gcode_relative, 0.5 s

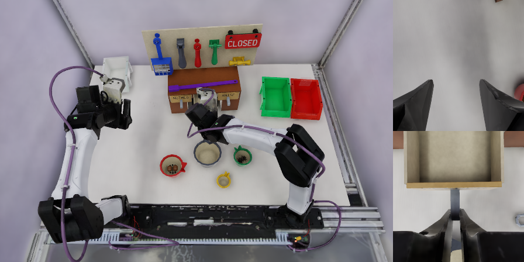R 347 2 102, 76 4 -64, 5 -100 0, 10. L 312 306 201, 68 -19 -71, -26 -97 1, 57. Camera -166 14 957, 49 3 -87, 1 -100 -3

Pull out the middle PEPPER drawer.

T1 G91 G1 X0.0 Y0.4 Z-1.3 A-0.2 B0.3 C-0.6 S29.8
T2 G91 G1 X3.4 Y-6.8 Z-3.1 A0.0 B-0.3 C0.6 S57.8
